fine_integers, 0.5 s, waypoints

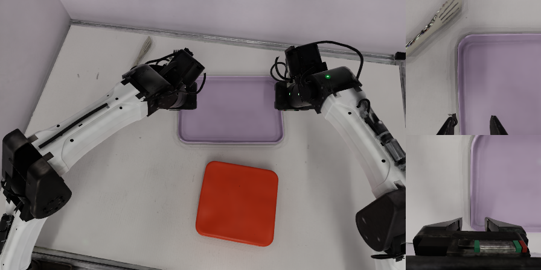R 527 -175 84, 39 6 -92, -16 99 0, 30. L 491 104 94, 48 -3 -88, 8 -99 7, 30. Camera 131 -14 758, 36 7 -93, 15 -99 -1
52681,-17469,8424,-2138,27291,466,3027,49110,10428,9409,29925,1495,7542,3017

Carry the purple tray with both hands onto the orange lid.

52939,-17904,8691,-1871,27239,372,2986,48920,12026,8536,30784,2056,7499,2992
